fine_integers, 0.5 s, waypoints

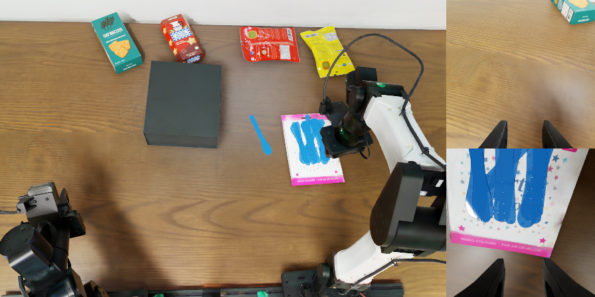R 296 -312 90, -7 1 -100, 17 -99 -2, 28. L 234 311 141, 88 10 -46, 12 -99 1, 25. Camera 31 45 924, 33 -10 -94, -11 -99 7
29580,-31157,8957,-31115,-2667,1104,2823,23441,31060,14083,-26371,-1744,-15957,2484

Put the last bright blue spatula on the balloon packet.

39808,-15664,8592,-31085,-4575,245,2836,23446,31040,14085,-26385,-1736,-15963,2514
